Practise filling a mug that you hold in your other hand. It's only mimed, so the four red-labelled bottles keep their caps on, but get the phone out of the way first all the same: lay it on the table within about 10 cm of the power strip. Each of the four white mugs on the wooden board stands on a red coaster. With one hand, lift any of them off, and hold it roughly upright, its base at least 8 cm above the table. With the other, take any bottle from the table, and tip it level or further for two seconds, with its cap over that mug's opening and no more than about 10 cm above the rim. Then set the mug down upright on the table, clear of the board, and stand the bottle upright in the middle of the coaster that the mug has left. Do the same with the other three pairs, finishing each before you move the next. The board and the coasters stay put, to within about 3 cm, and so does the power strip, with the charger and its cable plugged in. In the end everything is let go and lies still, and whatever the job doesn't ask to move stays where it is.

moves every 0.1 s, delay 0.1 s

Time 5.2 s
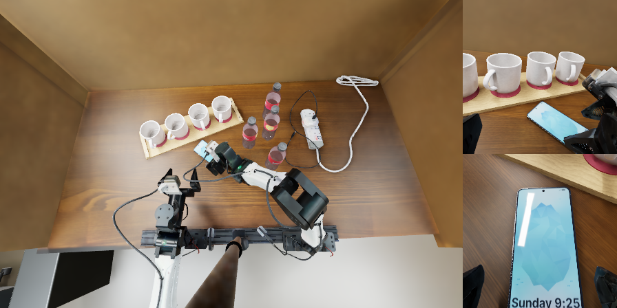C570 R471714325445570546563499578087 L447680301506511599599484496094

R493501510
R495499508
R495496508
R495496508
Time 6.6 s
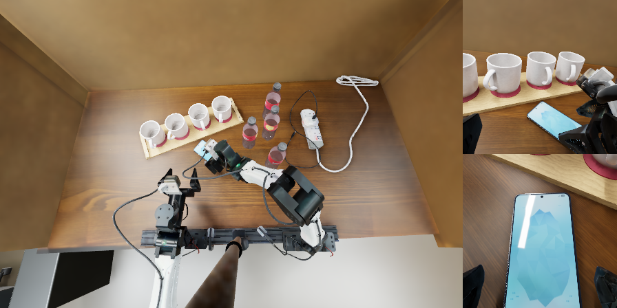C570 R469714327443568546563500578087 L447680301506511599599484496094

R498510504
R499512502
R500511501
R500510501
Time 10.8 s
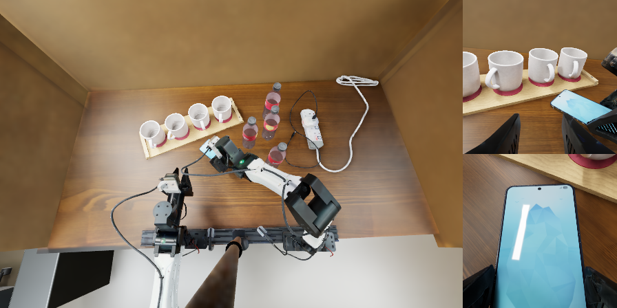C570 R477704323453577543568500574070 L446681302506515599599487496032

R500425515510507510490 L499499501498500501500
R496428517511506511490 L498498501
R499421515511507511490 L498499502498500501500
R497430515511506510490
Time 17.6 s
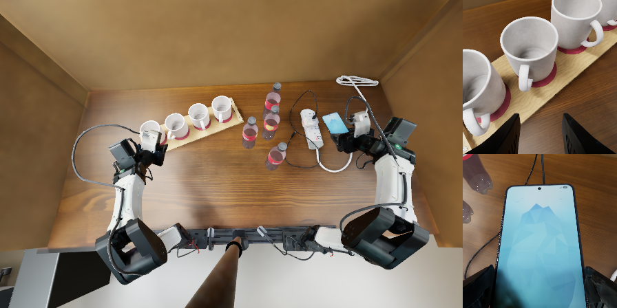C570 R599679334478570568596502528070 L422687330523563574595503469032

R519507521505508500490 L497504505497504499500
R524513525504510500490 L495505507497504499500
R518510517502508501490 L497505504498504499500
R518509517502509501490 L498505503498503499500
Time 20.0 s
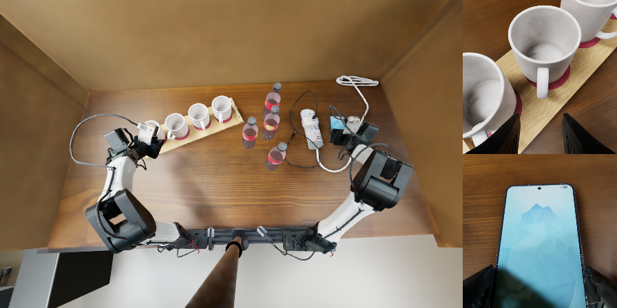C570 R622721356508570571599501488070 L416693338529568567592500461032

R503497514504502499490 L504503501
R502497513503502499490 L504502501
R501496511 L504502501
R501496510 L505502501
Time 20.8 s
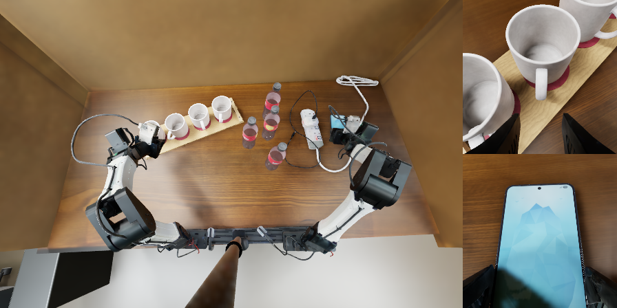C570 R623721358510569572599500487070 L417693338530568567592499460032

R500496506
R500497504
R500497503
R500497503
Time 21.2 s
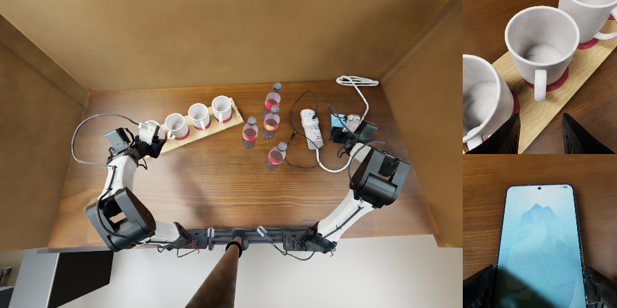C570 R623721359511568572599500485070 L417693339530568567592499460032

R500497502
R500497502
R500497501
R500497501
R500497501
R500497501
R500497501
R500498501
R500497501
R500497501
R500499501
R500500501
R499501501501499500525
R500501501500499500525
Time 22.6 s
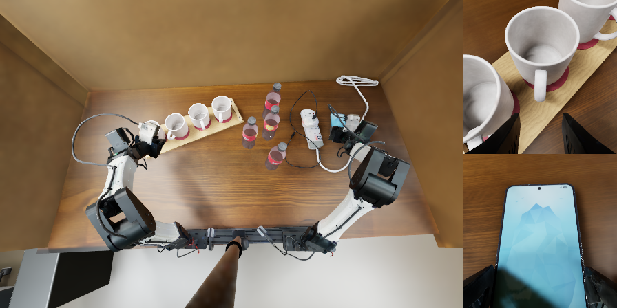C570 R623721360510568573599500486074 L417693339530568567592499460032

R499501500500499500520
R500502499
R499503498
R500503498
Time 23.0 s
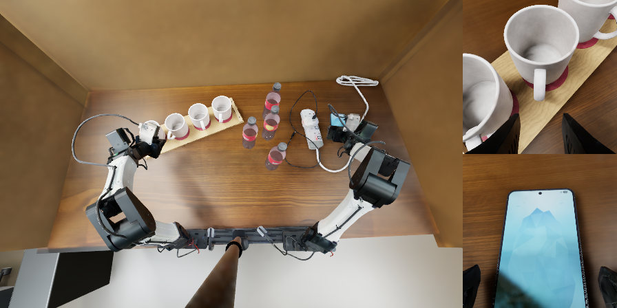C570 R623720360510567573599500486093 L417694338530568567592499460032

R500495497
R499487497
R498469494
R496450493
R490431489505502498500
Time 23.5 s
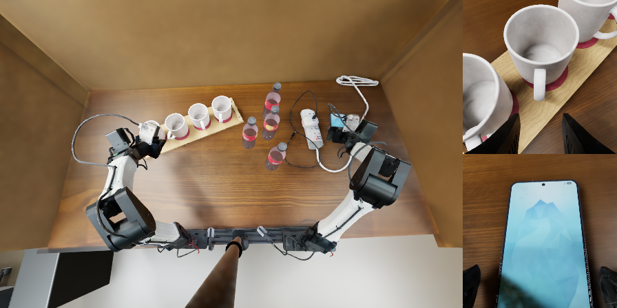C570 R621719357508572569599502487093 L417694338530568567592499460032

R486418487509502496500
R474425475510504497500
R465443464508506499500
R464467461506507500500
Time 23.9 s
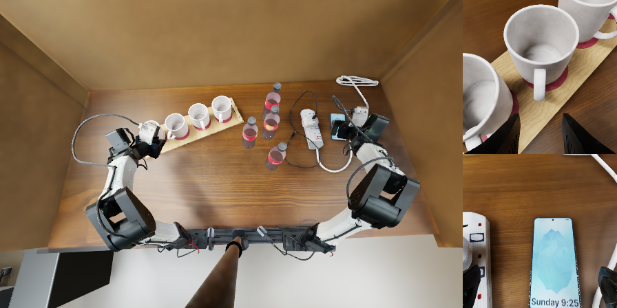C570 R613694353510563577599499487093 L417694338530568567592499460032

R468479464505508500500
R472486465505508500500
R483491473503508500500
R484493473504508500500
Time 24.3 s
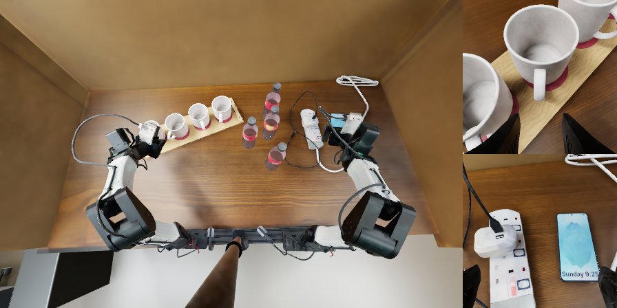C570 R601688344512559580599500486093 L417694338530568567592499460032

R482495470505509499500
R475498463505508500500
R484497472504508500500
R486498471504509500500
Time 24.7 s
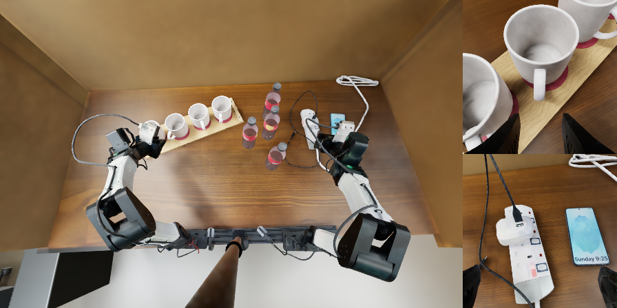C570 R592687336514554583599500483093 L417694338530568567592499460032

R483501468505509499500
R478503462506509499500
R488501471504509499500
R491503470504510499500
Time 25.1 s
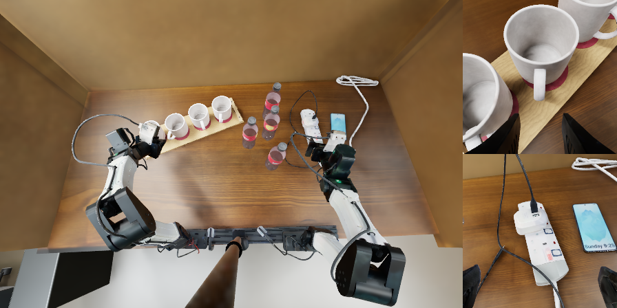C570 R583686328518548586598499480093 L417694338530568567592499460032

R489504466504511499500
R484505459505510499500
R494503469505510500500
R496506468504510499500
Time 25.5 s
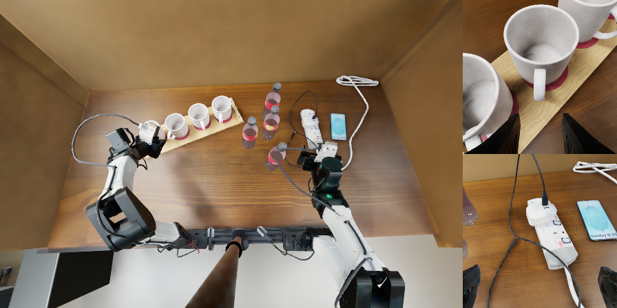C570 R575685319520543588598499478093 L417694338530568567592499460032

R493508464504510499500
R488507458505509499500
R499504470504510499500
R499503473505508499500
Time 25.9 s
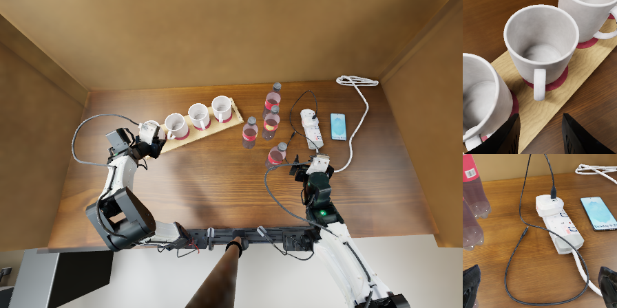C570 R567685309520538590598499478093 L417694338530568567592499460032

R492503471505505499500
R490507471504504499500
R489500475506503499500
R486500475506502499500
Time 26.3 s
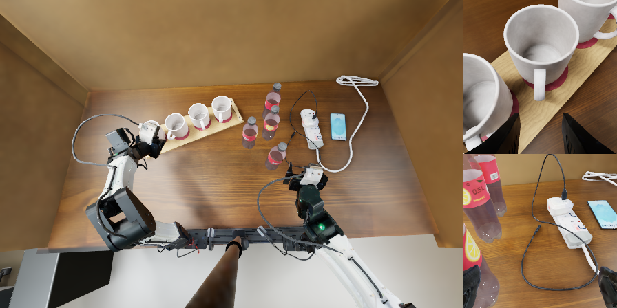C570 R559684302515534593599499484093 L417694338530568567592499460032

R491503480505502499500
R490501484506502500500
R488501486506500499500
R484502486506498499500
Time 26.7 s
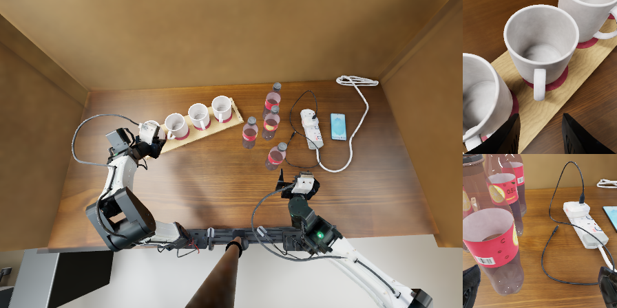C570 R549682297505529596600500495093 L417694338530568567592499460032

R494504490504501499500
R497505495503502498500
R497505499503502499500
R496507500503501498500
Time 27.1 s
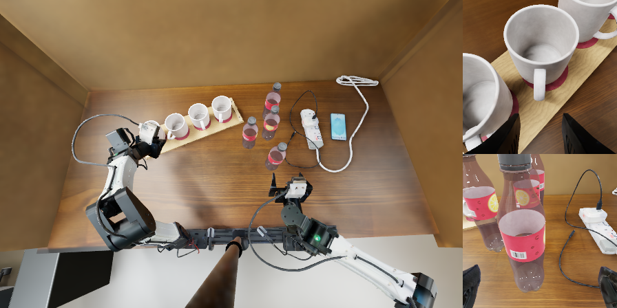C570 R542680295499524597600502500093 L417694338530568567592499460032

R498509500502500497500
R500509499501500496500
R500509499501500496500
R501509498500500496500
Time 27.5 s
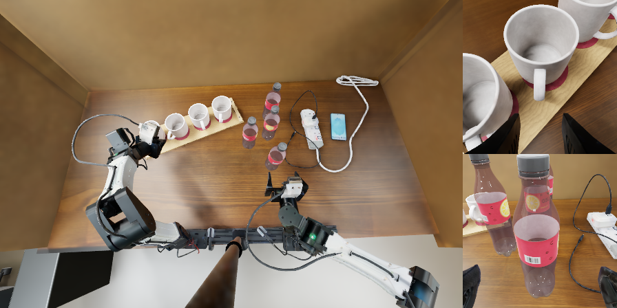C570 R539679296496521598600503503093 L417694338530568567592499460032

R503511501500501496500
R504510504500501497500
R504512504499501496500
R507513502499501496500
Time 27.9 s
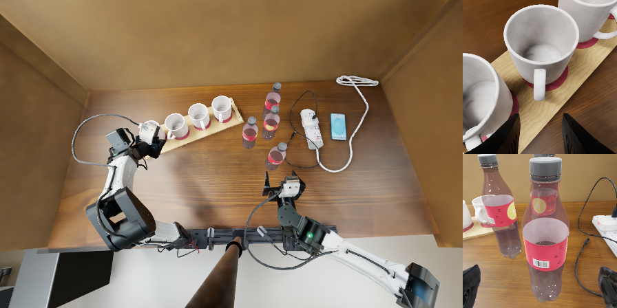C570 R537679297495520598600502505093 L417694338530568567592499460032

R508511500499502497500
R509510499499502497500
R509509499499502497500
R509509499499503497500
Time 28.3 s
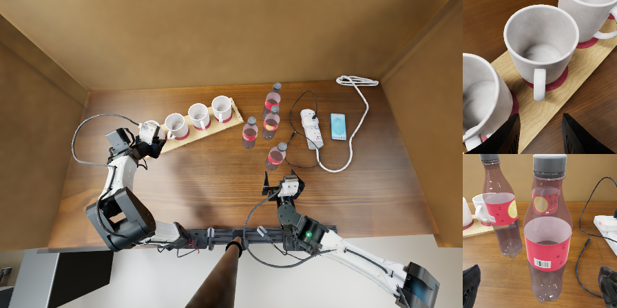C570 R537680297494521598600501506093 L417694338530568567592499460032

R507507499
R505504500
R505502500
R504501500
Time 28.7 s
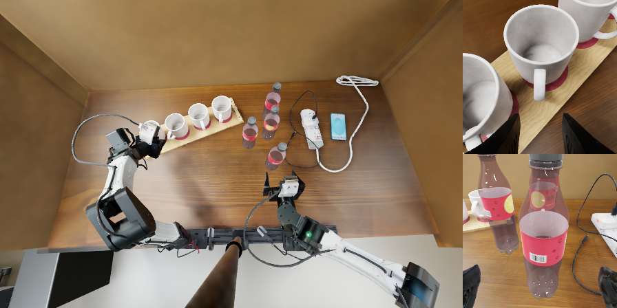C570 R538682297496522598600499505093 L417694338530568567592499460032

R503501500
hold
hold
hold
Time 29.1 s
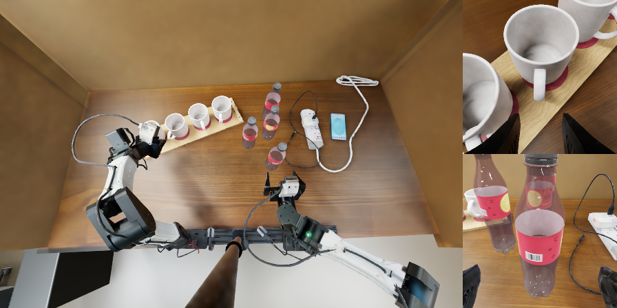C570 R539682297497522598600499503093 L417694338530568567592499460032

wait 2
R499500504500499501500 L501503504500499500500
R499501508 L503506508
R497504518500496500500 L507516516499496500500
R494509525498493498500 L509527522498494499500
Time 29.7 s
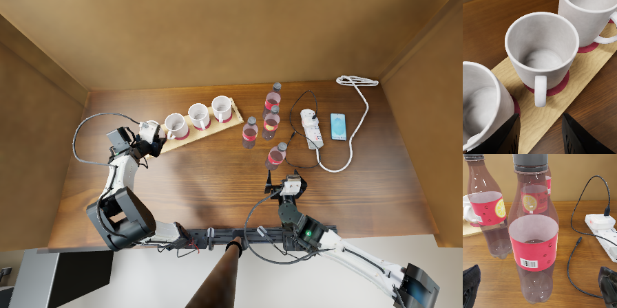C570 R541681300500519598600502500093 L418693342529566570592502460032

R491513529497491496500 L509532520496494498500
R486513527497490496500 L505530514494494498500
R484511524497489497500 L502523511495495499500
R485505515498490498500 L499514508497495499500
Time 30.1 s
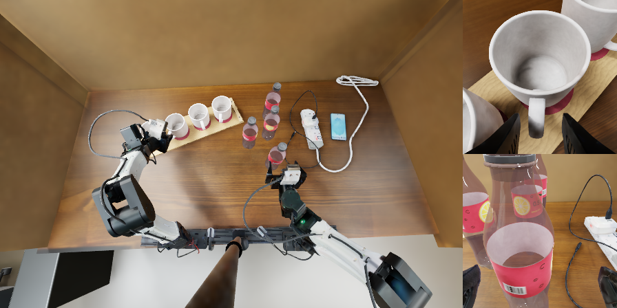C570 R542687309500523597600498501093 L422702348529567569593499462032

R485497514500492501500 L497509506498496500500
R485493515502493502500 L497506506499497500500
R487493517502495502500 L498507506
R487491516502495502500 L498506505
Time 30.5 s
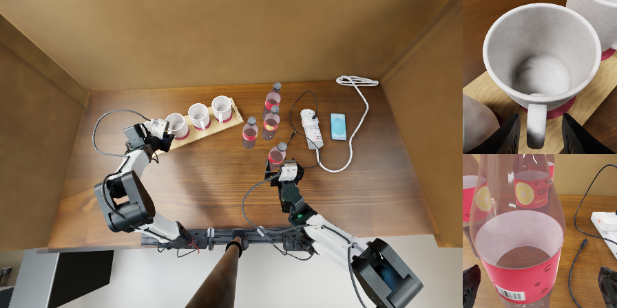C570 R541690313497525597600497504093 L423704349528567569593499464032

R487490515502495502500 L497505505
R488488512503496502500 L497504505
R488488513503496502500 L497503505
R489489514503496502500 L497502504
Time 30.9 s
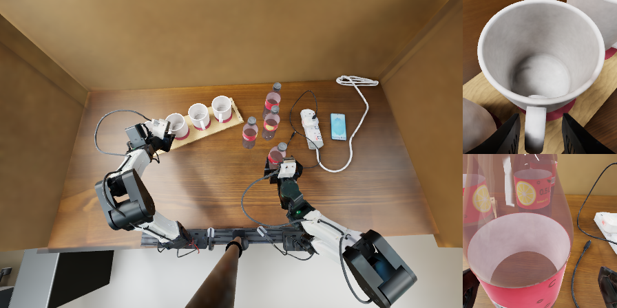C570 R541690315496525597600497505093 L423705349528567569593498464032

R489489514503496502500 L496501504
R489489511503496502500 L496501504
R489489509503496502500 L496501504
R489488508503497502500 L496500504
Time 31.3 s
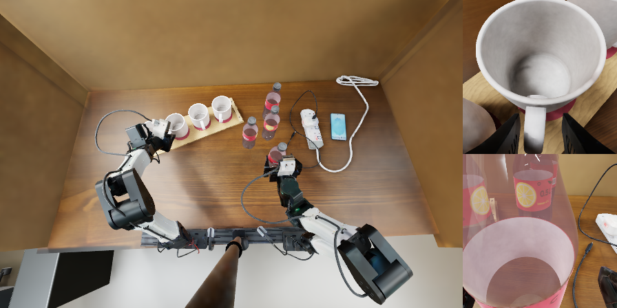C570 R540690317496525597600497505093 L423706349528568568593498464032

R490488507502497502500 L497498504
R490488507503497502500 L498496504
R490488507503497502500 L498496504
R492491505502497502500 L499497502
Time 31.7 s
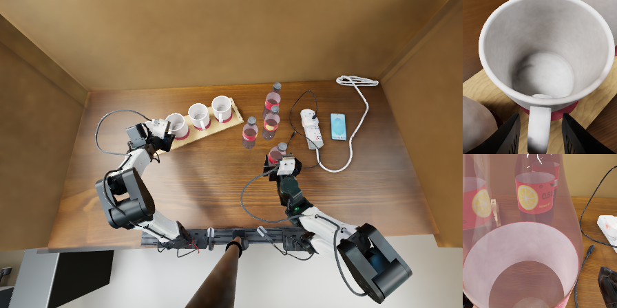C570 R539689318495524597600498506093 L422705350527568568594498465032

R495495503
R497498501
hold
hold
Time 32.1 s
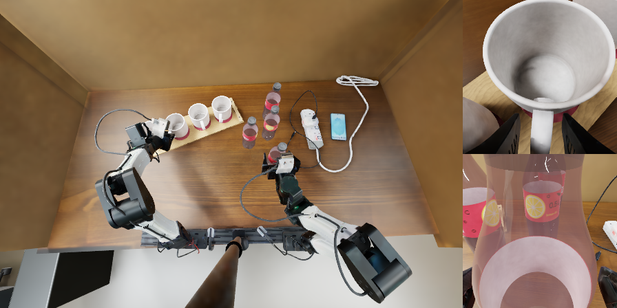C570 R538687319492523597600499508093 L422705350526568569594499465032

hold
hold
hold
hold
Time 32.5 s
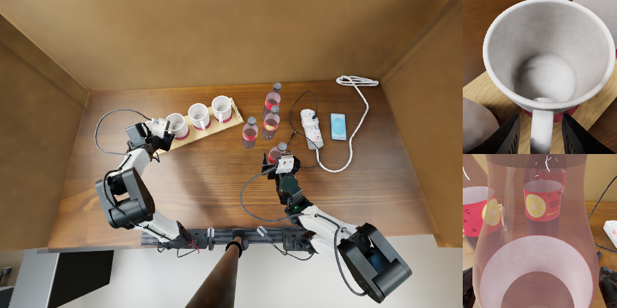C570 R538688319492523597600499509093 L422705350526568569594499465032

R501499500500501500460 L500500500500500500468
R500499500500501500460 L500500500500500500468
R500498500501500500460 L500500500500500500488
R500498500501500501460 L501500499500500500488
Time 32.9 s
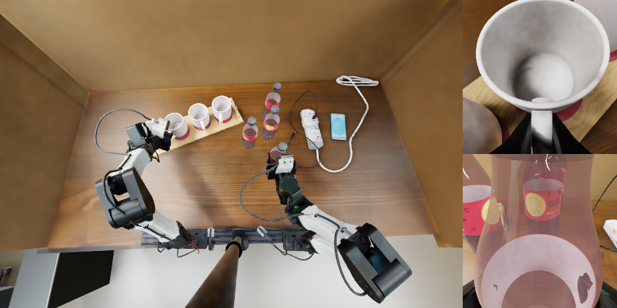C570 R538688319492524597600498509059 L422705351526568569594499465013

R500499500501500501460 L501500499499500500488
R500499500501500501460
R500500499500500500460
R500498499 L499493502502500501490
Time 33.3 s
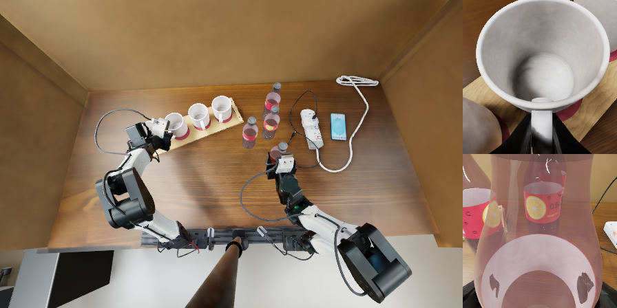C570 R538687319492523597600499508059 L422705351526568569594499465013

R500495499 L498487505503500501490
R495485500 L498483505503500501490
R489476501501498501490 L499478505503500501490
R478471503502497501490 L499471503504501501490
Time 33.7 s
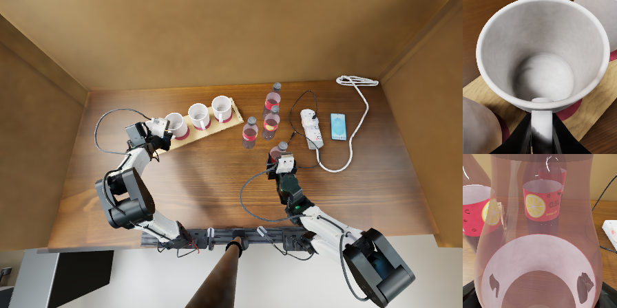C570 R536684319491525596599498510059 L422705350526569567594498466013

R468472503503495502490 L500463502505501502490
R468478502502496501490 L501460502506502502490
R467487503500496500490 L503454499508503502490
R464493504499496500490 L505448497510504502490
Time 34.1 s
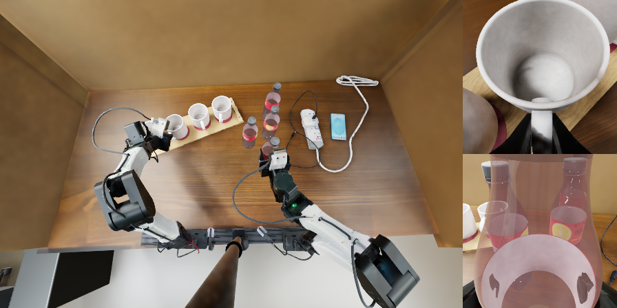C570 R526676320484522596599499517059 L423704347527573563594495466013

R460495504499495500490 L506442495512506503490
R458496505499495500490 L508446490513507503490
R458496506498495500490 L511454485512509502490
R458497507498494500490 L515462479510510500490
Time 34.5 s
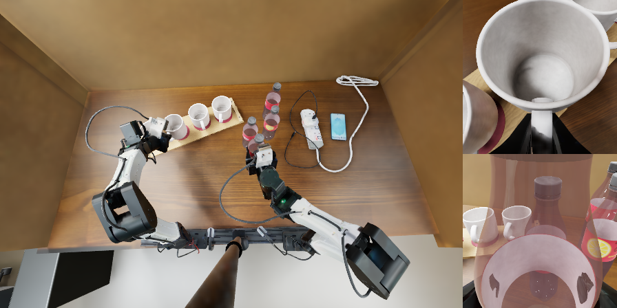C570 R512673322476522595597498525059 L424694343526571565593499463013

R459495508499494500490 L518473473508510499490
R458495509499493500490 L517478471507510498490
R456495509499492500490 L515479471508509498490
R456494511498491500490 L514477472508509498490
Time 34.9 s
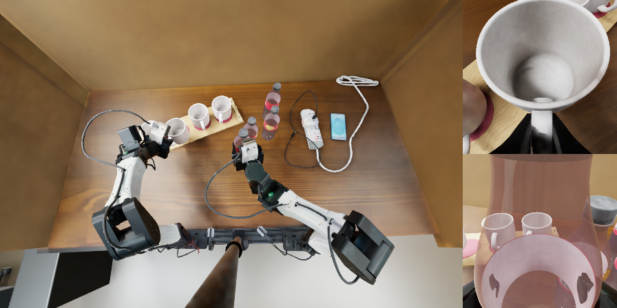C570 R498669326470521593595499531059 L429691332531572562590498457013

R455494511498490499490 L514475472508508498490
R454493512499489499490 L513475472508508498490
R454493512499488499490 L512474473509507498490
R454495513499488498490 L512474473508506498490
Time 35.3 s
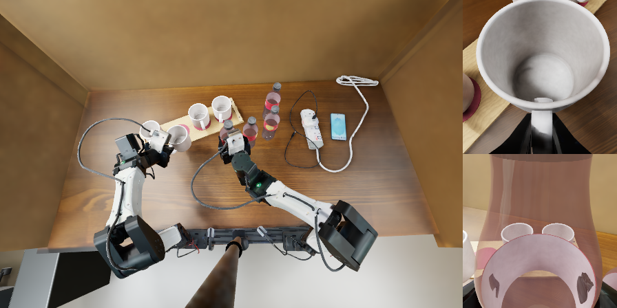C570 R486665331463521590593500538059 L431688324533572561589497454013

R454494514499488498490 L512474474508506498490
R454495514499487498490 L512477477508505498490
R454497515499487498490 L512480481508505497490
R456499514499487498490 L512484483507505497490
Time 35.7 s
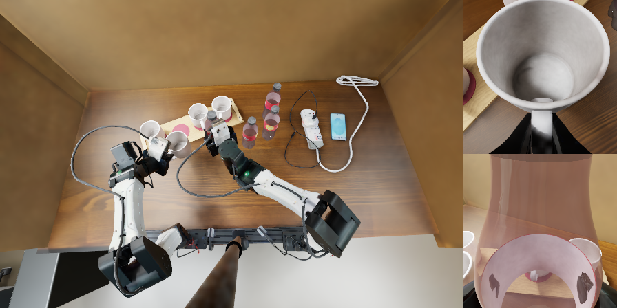C570 R473661337453521586588500548059 L433684316534572560588498453013

R468503509499490498490 L510486489507505497490
R472505507499491498490 L509487493507505497490
R474505508498492498490 L508488495507504496490
R475505509498493498490 L508489495507504496490
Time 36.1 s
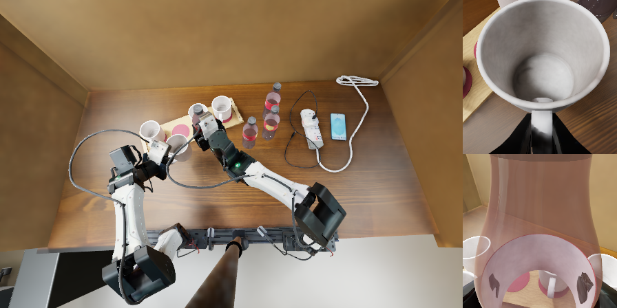C570 R463659341446521581583499556059 L434683313534572560588498452013

R478507508499494499490 L508488495507504496490
R482507507499495499490 L509488496506504496490
R485509506499495498490 L509489497506504496490
R489509505498496498490 L508488498507503497490
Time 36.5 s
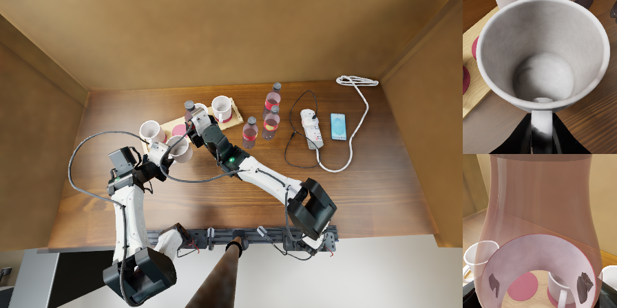C570 R458658343442521578580500560059 L434683312535572560587498451013

R491509505498497498490 L508488498507503497490
R491510506499497498490 L508489498507503497490
R489510506499497498490 L507490499506503496490
R489511506498497498490 L506491500506503496490
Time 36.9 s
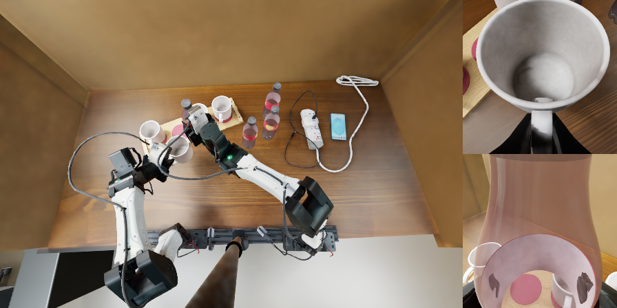C570 R455657344439521577578500562059 L435682311536571561587498451013

R491511505498498498490 L505492501505503497490
R494511504510495484490 L504495501503502498490
R496511503522492470490 L502497501
R497512503534488456490
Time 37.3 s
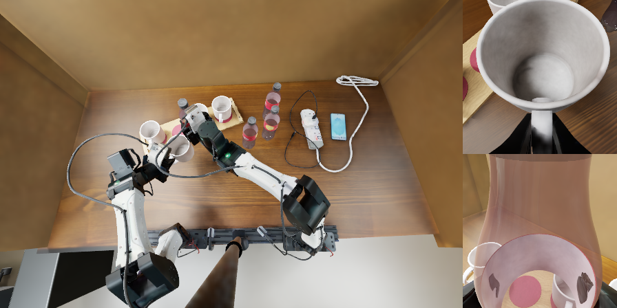C570 R454657344438521576573480565059 L436680311539567563586498449013

R497512503541486448490
R497513503544485443490
R497513503546485441490
R497512503547484440490
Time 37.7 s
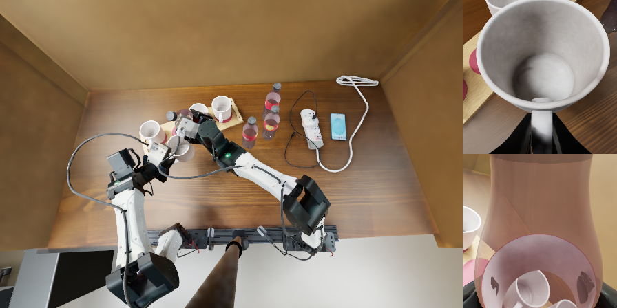C570 R454657344438521576538423552059 L436680311539567563586498449013

R497513503548484439490
R498513504546485441490
R498513504545485443490
R498512504531489459490
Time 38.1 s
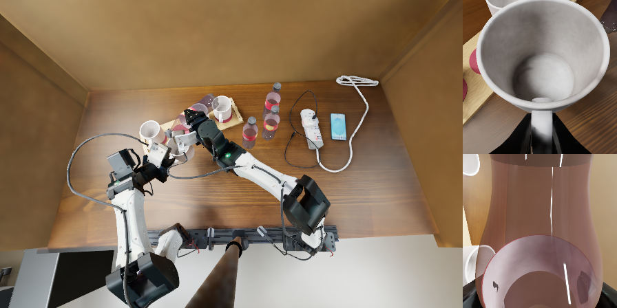C570 R454656344438521576488402517059 L436680311539567563586498449013

R497513503519493474490
R497512503508496486490
R497512503503498492490
R497512503501499496490
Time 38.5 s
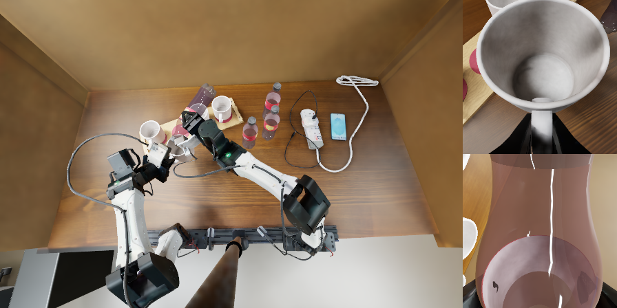C570 R454657345438521576468405500059 L436680311539567563586498449013

R497512503
R498511502
R499505501
hold
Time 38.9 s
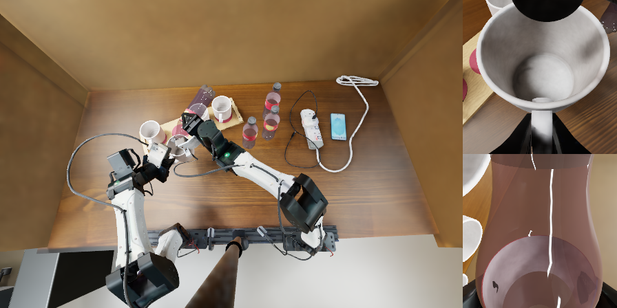C570 R453660345438523575465406500059 L436680311539567563586498449013

hold
hold
hold
hold
hold
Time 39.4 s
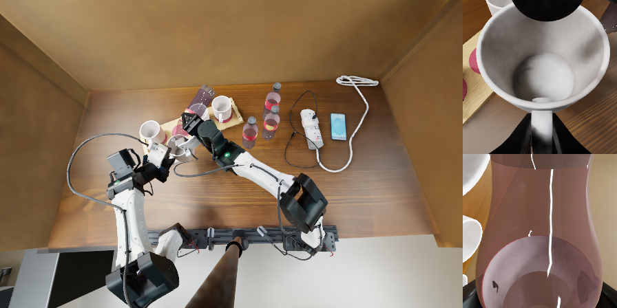C570 R453660345438522575466406500059 L436680311539567563586498449013

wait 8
R500500500488504514490
R500500500476508528490
R500500500465511542490
R500500500458514550490
